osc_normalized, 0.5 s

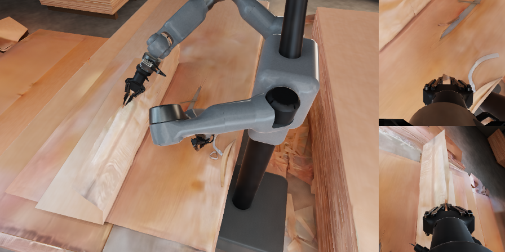R 623 116 316, 43 45 -79, 87 5 50, 9. L 288 66 54, 16 -20 -97, -75 -67 2, 25. Camera 93 829 1106, 20 -63 -75, -95 -30 0

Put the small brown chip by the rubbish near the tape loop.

[0.000, 0.000, 0.000, 0.000, 0.000, 0.000, 1.00, -0.349, 0.129, -0.014, -0.041, -0.056, -0.420, 1.00]
